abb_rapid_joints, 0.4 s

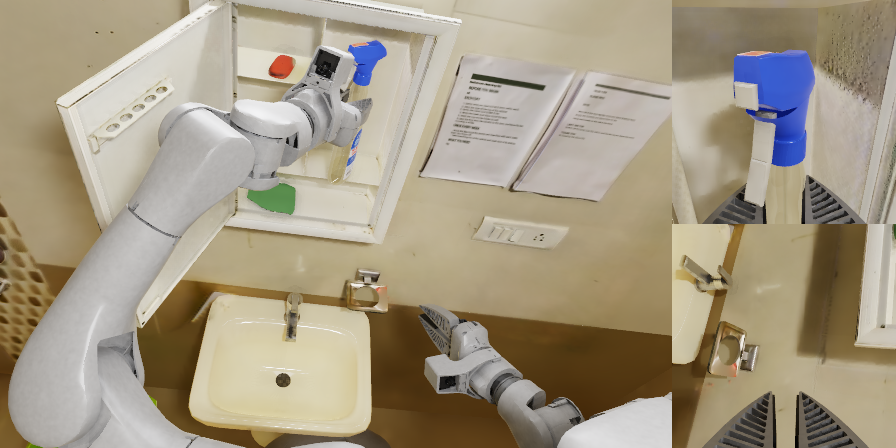R joints -104 -35 -51 -158 -126 -50 64, 359 -126 441, 87 0 -50, 50 0 87, 17. L joints -1 57 34 -117 -109 60 21, 608 12 794, 66 -66 -36, -71 -70 0, 29. Camera -5 332 1257, 58 -32 -75, -31 -94 16
T_ROB_R: MoveAbsJ [-103.7,-34.9,-51.0,-158.0,-125.9,-50.4,64.3], vmax, fine, tool0;
T_ROB_R: g_MoveTo 16.6;
T_ROB_L: MoveAbsJ [-0.8,56.7,33.6,-117.0,-109.3,60.3,21.0], vmax, fine, tool0;
T_ROB_L: g_MoveTo 29.2;

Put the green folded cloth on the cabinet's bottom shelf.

T_ROB_R: g_MoveTo 17.6;
T_ROB_L: MoveAbsJ [-3.8,49.6,38.2,-111.7,-103.8,59.4,21.0], vmax, fine, tool0;
T_ROB_L: g_MoveTo 18.8;
